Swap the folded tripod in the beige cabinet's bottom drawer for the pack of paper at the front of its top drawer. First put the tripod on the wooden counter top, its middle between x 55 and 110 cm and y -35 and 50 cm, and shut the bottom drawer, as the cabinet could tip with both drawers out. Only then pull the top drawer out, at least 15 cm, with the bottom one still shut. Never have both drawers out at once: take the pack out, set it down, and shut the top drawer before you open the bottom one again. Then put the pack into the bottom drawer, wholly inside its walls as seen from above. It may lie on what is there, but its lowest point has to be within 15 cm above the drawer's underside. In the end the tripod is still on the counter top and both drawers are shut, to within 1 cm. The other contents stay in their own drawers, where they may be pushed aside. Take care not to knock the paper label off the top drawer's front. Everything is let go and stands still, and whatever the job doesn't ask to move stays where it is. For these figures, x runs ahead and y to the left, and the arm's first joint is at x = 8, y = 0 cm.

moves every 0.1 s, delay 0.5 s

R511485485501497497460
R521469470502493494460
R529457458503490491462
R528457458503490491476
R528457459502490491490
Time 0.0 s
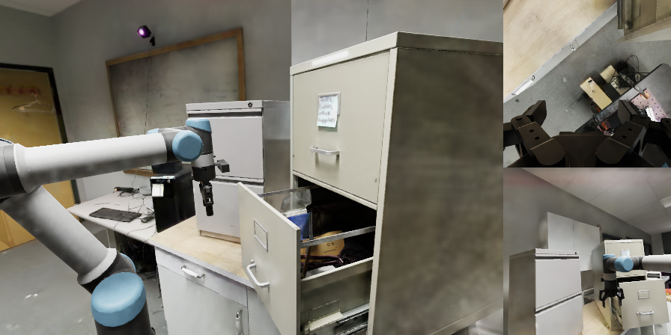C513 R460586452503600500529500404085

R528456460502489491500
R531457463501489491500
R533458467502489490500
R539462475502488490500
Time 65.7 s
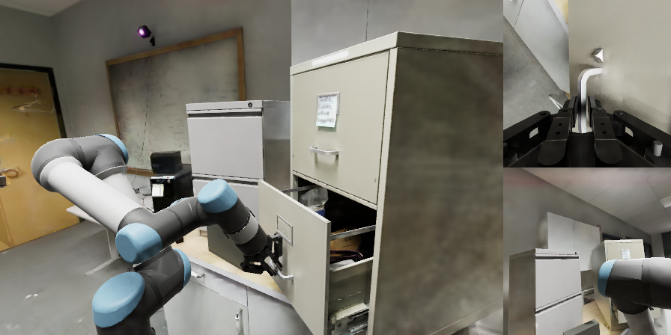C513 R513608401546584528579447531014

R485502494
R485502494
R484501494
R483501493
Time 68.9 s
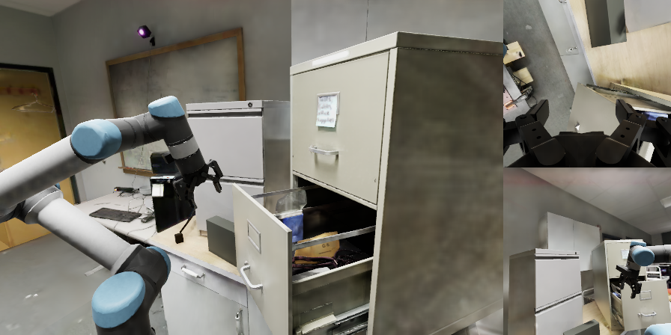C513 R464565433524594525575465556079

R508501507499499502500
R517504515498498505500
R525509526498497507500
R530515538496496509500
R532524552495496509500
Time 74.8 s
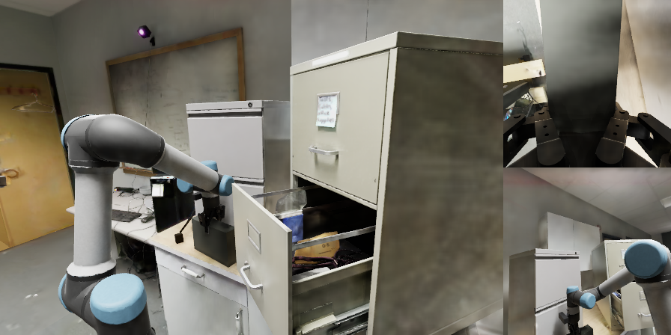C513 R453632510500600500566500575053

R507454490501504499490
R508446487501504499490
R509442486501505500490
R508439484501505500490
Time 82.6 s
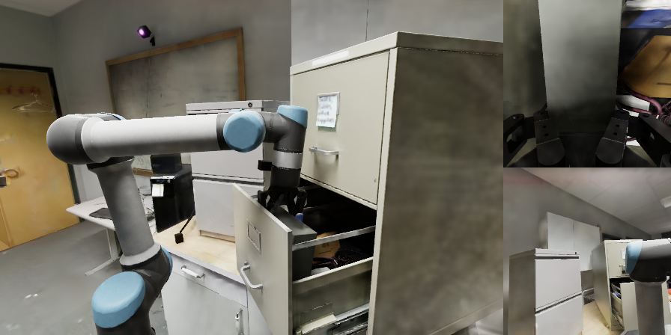C513 R516579405487599495592514536054

R506455502
R506456503
R504472502
R502489501
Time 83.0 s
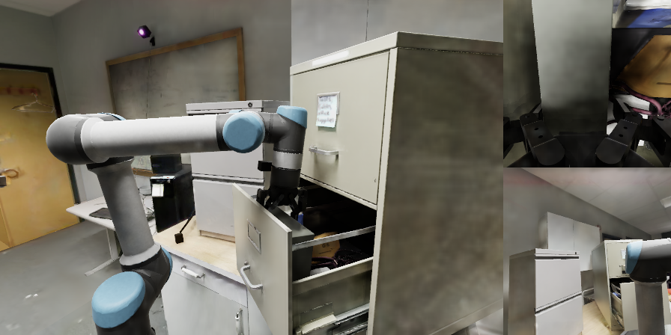C513 R516578405487599495592514536074

hold
hold
hold
hold
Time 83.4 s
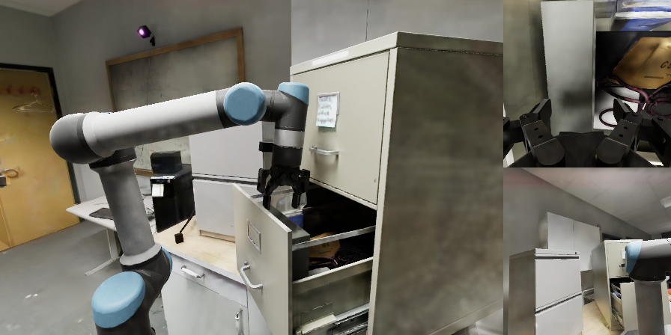C513 R518564405488599495592513536074

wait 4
R490487506500501492460
R480473512500502484460
R471464516500502478460
R470465516500502478460
R475475511500501483460
R481483508500501487470
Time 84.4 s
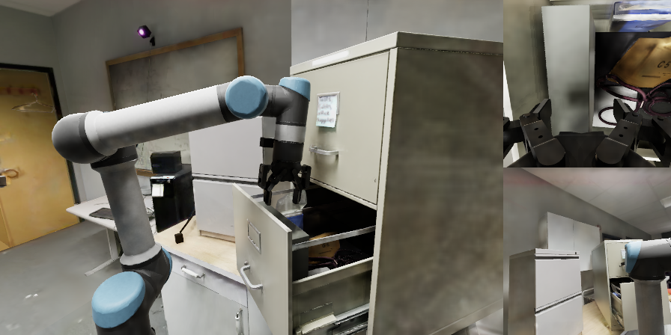C513 R518562405488599495592513536073

R486490504500501491484
R486491505500501491500
R486491504500501491500
R489493503500500493500
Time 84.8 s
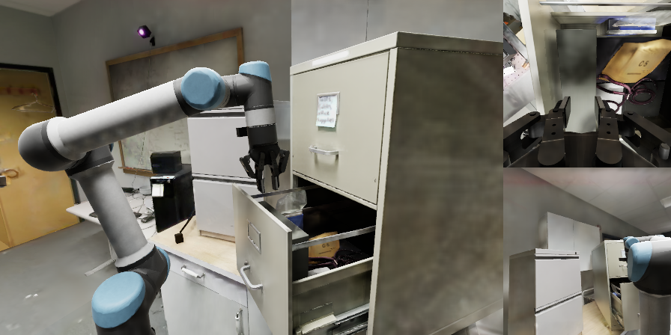C513 R509551410512599495594491534023

R488495503500501493500
R486497503501501493499
R483498504501501491499
R483497504501500491499
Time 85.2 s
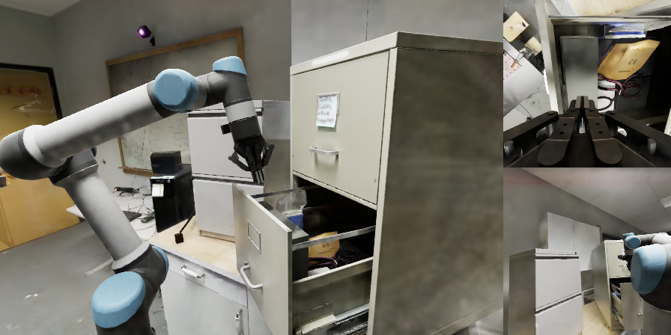C513 R503548412524597495592479533001

R484498504500500491499
R487498503500501493499
R487501502500501493499
R487502503501501492499
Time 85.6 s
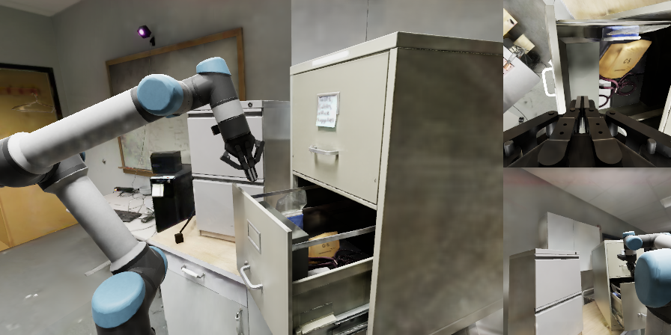C513 R499546413532595495590471532001

R484504503501500491499
R485504504501500491499
R484505503501500491499
R488504503501501493499
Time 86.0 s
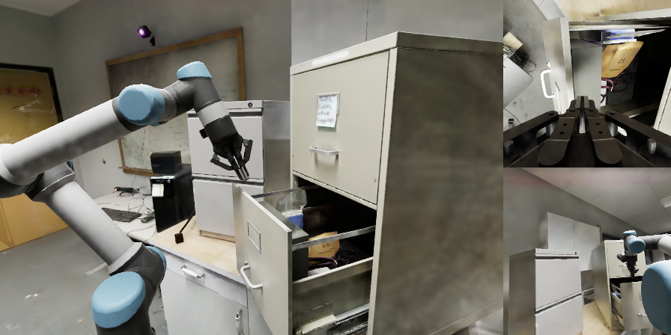C513 R494546415541591495587463531001

R489506503501501493499
R490507504501501492499
R488510504501500490499
R488510503502500490499
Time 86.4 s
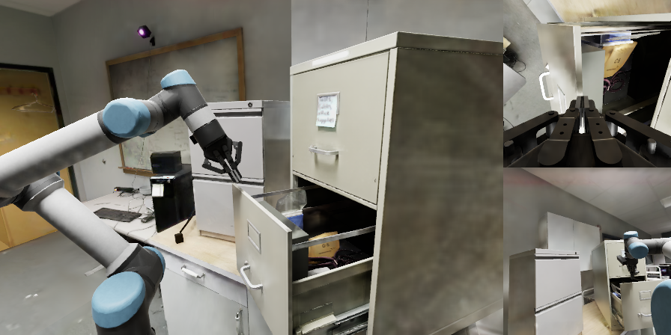C513 R489548416549587496583454530001

R489510503502500492499
R493511504502500492499
R496512506502500492499
R498514506502500491499
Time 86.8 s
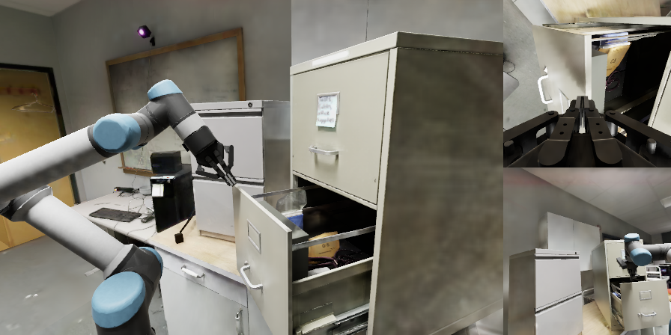C513 R485550417557582497579446529001

R498514506503500491499
R498513505503500491499
R502507504502500494499
R506502504
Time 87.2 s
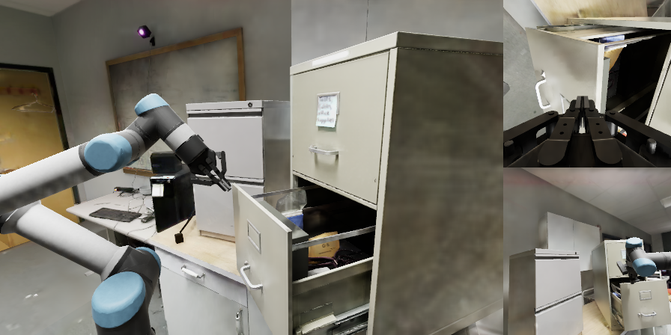C513 R482554418565576499573438528001

R509498504
R508498504
R506498503
R505498502
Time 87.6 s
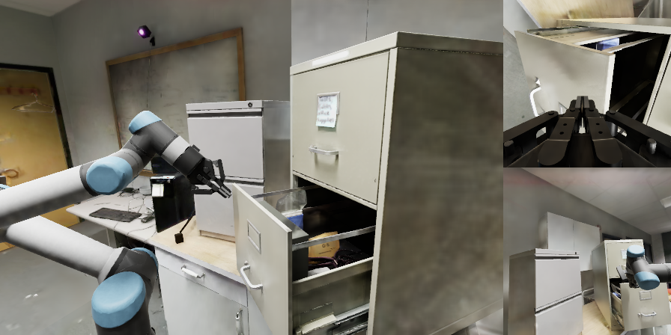C513 R482560420572569501566430526001

R506497502
R508497503
R508497503
R508497503
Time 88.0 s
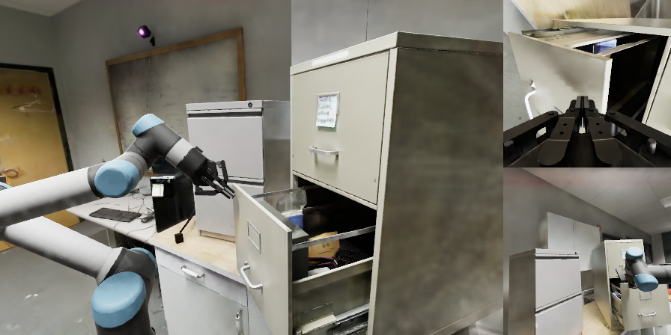C513 R484560422573568501566429526001

R511497504
R514497506
R517497507
R516497507
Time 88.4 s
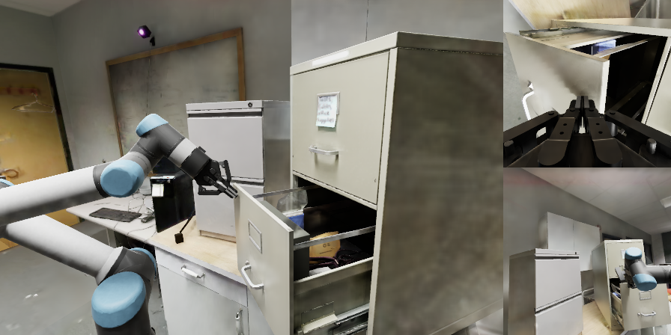C513 R487560423573568501566429526001

R517497507
R516497506
R517497507
R516497507
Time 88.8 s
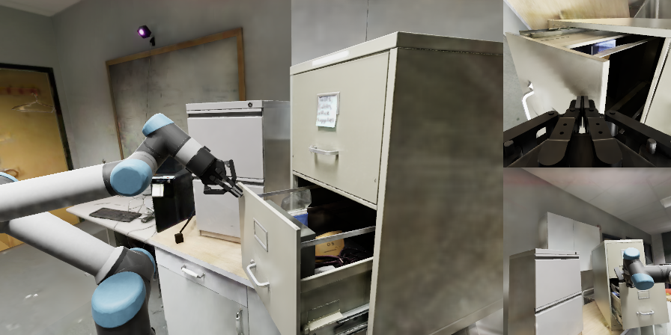C513 R491560424573568501566429526001

R511497505
R511497505
R512497505
R517497507
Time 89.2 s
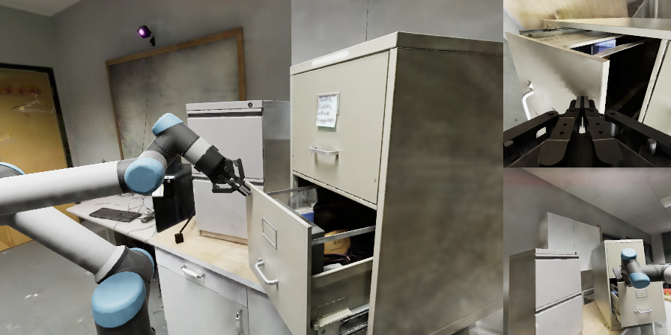C513 R496560426573568501566429526001

R516497507
R516497507
R516497507
R517497507
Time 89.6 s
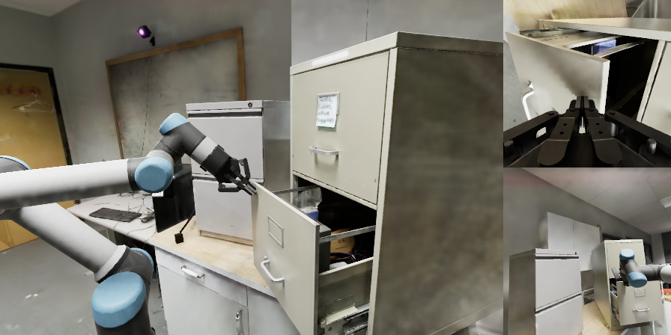C513 R500560428573568501566429526001

R517497507
R511497505
R511497505
R512497505
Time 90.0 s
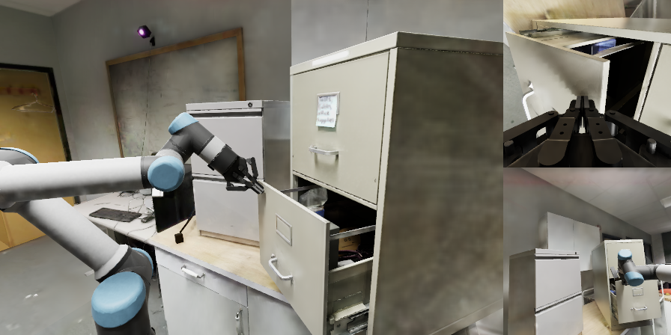C513 R506560430573568501566429526001

R517496507
R516496507
R517497507
R516497507
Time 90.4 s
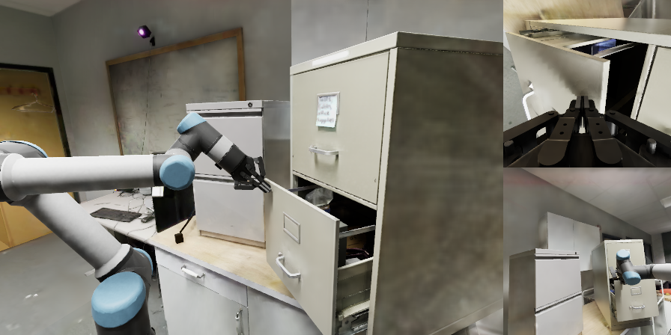C513 R511561432573568501566429526001

R517496507
R516496507
R512497505
R511497505
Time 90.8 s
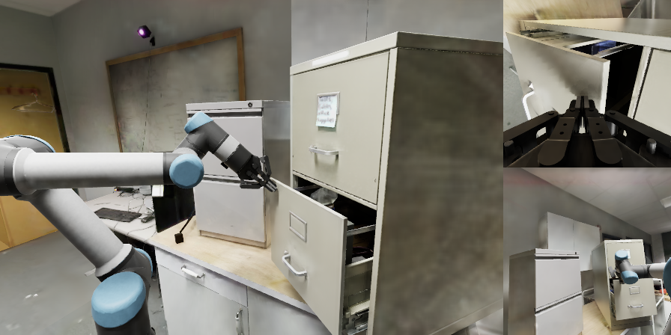C513 R516561434573568501566429526001

R513496506
R516496508
R517496508
R516496507
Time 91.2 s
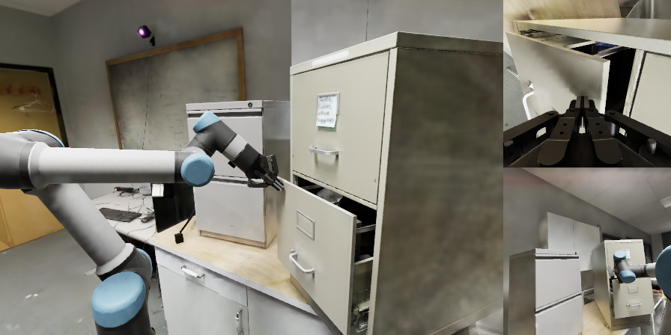C513 R521561436573568501566429526001

R517496508
R516496508
R517496508
R511496505
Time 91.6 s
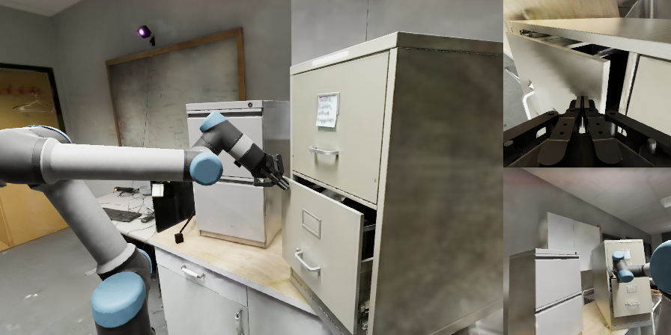C513 R526561438573568501566429526001

R509496505
R507496504
R507496504
R505496503
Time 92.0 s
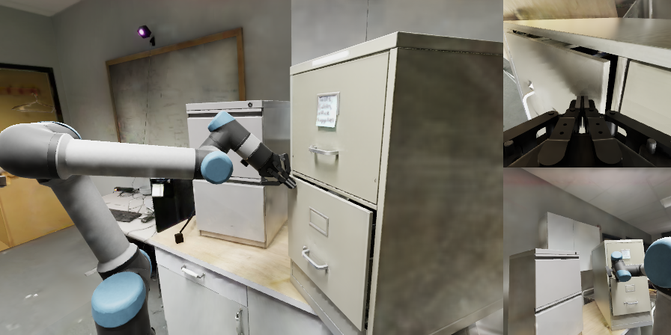C513 R531561440573568501566429526001

R493489498
R483482494
R473473490500500499540
R471471489500500500540
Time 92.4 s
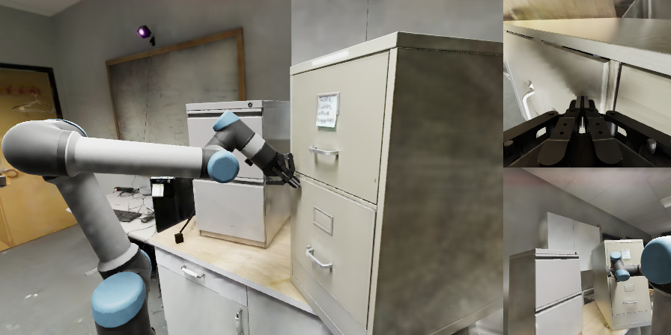C513 R534561441573568501566429526001

R470469488500500500540
R469468488500500499540
R469468487500500499540
R469467487500500499540
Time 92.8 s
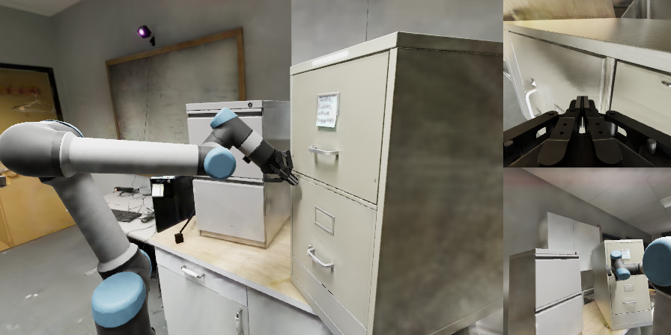C513 R531557440573568501566429526002

R480477492501500499536
R491487496500500499525
R500496499500500499513
R500497499
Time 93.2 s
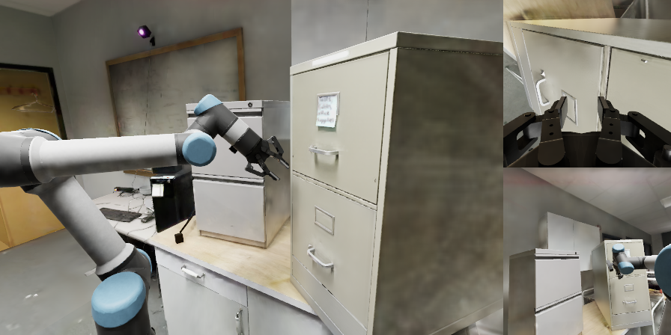C513 R521548436573569501566430526043

R500497500
R500498500
R500498500
hold
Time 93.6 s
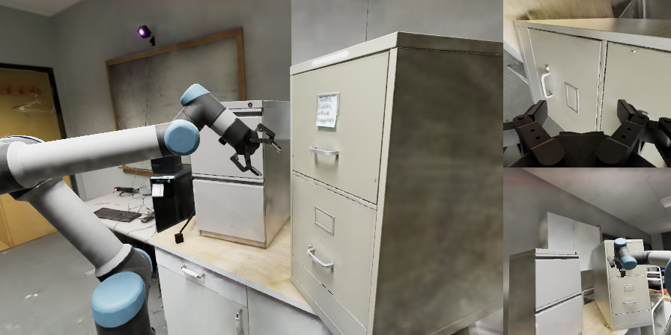C513 R514542433573569501566430526085

hold
hold
hold
hold
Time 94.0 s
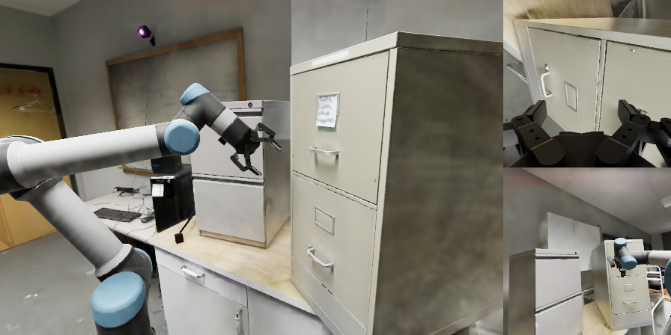C513 R514541433573568501566429526085

hold
hold
hold
hold
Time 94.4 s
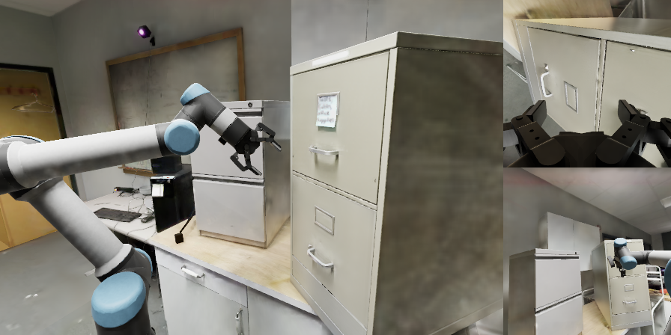C513 R514541433573568501566429526085

hold
hold
hold
hold
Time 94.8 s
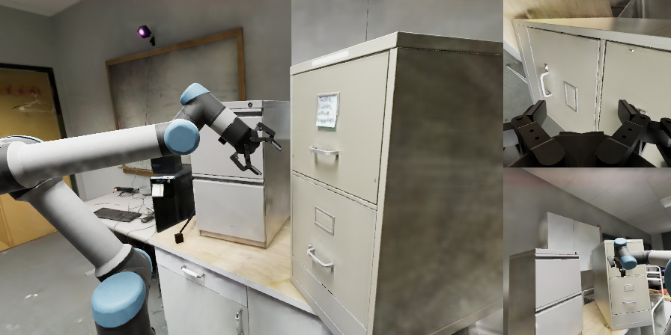C513 R514541433573568501566429526085

done
